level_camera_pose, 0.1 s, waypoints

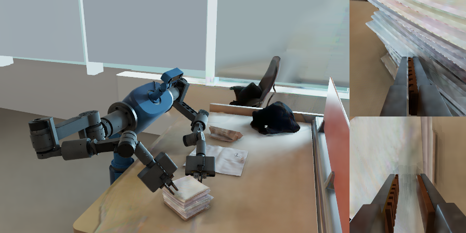R -5 731 1138, 57 82 8, -70 53 -48, 15. L 110 783 1254, -8 41 -91, -100 1 10, 0. Base. Camera 844, 0 34 94, 100 0 0
R499683534557582508430553452015 L528696563492541409400501510000 B500500500

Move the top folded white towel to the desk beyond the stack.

R499684535558581507431553451010 L528696564492541409400501510000
